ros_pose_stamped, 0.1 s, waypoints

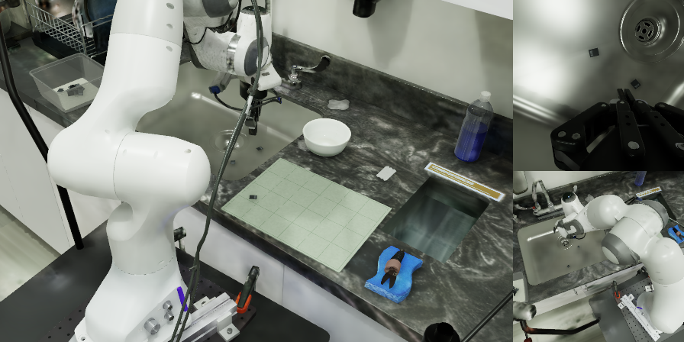R 600 186 -55, -2 0 -100, 93 36 -2, 6. Camera -439 -544 830, 64 44 -63, 57 -82 1
pose: {position: {x: 0.5996, y: 0.1861, z: -0.0554}, orientation: {x: -0.565, y: -0.825, z: 0.007, w: 0.009}}
gripper: {position: 0.0056}

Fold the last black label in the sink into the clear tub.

pose: {position: {x: 0.5353, y: 0.2957, z: 0.0056}, orientation: {x: -0.457, y: -0.888, z: 0.007, w: 0.050}}
gripper: {position: 0.0004}
